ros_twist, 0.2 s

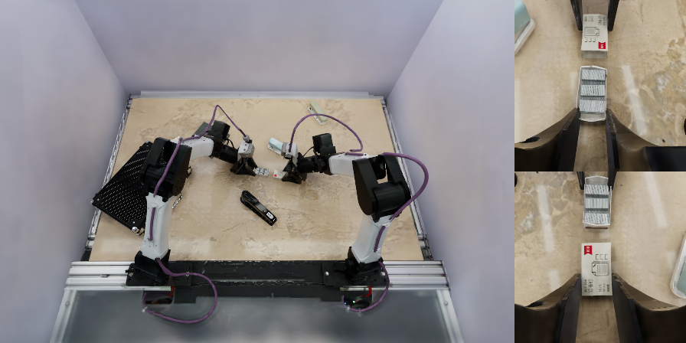R 354 -104 25, 14 83 -54, 98 -18 -1, 30. L 378 11 19, -18 -90 -39, -98 18 3, 28. Camera -135 4 957, 47 0 -88, 0 -100 0

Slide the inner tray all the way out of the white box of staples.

right_twist: {linear: {x: 0.000, y: 0.000, z: 0.000}, angular: {x: 0.00, y: 0.00, z: 0.00}}
right_gripper: {position: 0.029}
left_twist: {linear: {x: -0.003, y: -0.003, z: -0.002}, angular: {x: 0.01, y: 0.02, z: 0.00}}
left_gripper: {position: 0.053}
